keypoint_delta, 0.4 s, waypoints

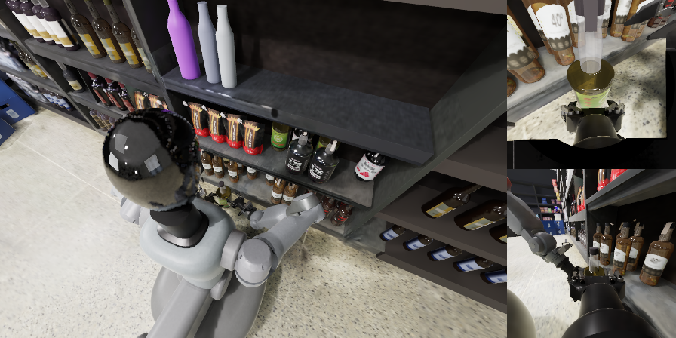R -155 1118 619, -64 30 71, 74 0 67, 58. L -235 1293 662, 55 77 33, 51 1 -86, 94. Camera 1367, 0 80 59, 100 0 0

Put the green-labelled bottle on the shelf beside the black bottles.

R500501500503499503496499496 L446455458516476521521478505
